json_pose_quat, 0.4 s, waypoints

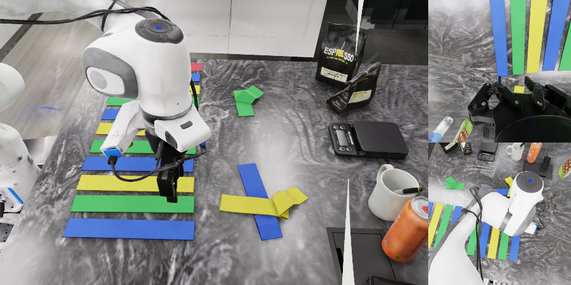R 464 -285 119, 1 -4 -100, 25 97 -4, 67. Camera 472 -766 711, 11 71 -70, 99 -14 1
{"arm": {"position": [0.464, -0.285, 0.119], "rotation": [0.007, 0.127, 0.992, -0.020], "gripper": 0.067}}

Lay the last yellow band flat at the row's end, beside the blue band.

{"arm": {"position": [0.581, -0.259, 0.083], "rotation": [-0.002, 0.144, 0.990, -0.001]}}
